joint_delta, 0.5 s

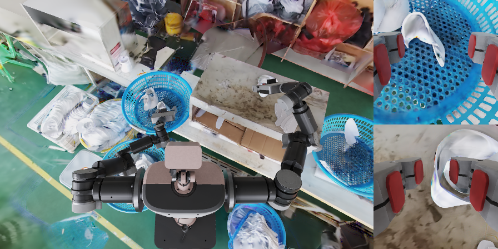R joints -22 59 -126 97 47 -98 -154, 625 -441 35, 63 11 -77, 17 -98 0, 48. L joints -117 -110 152 -56 27 67 -80, 657 138 -278, 71 -1 -71, 8 -99 9, 106. Camera -165 -9 1028, 47 0 -88, 0 -100 0

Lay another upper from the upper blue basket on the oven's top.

R522502498490509489500499 L500500500500500500500499
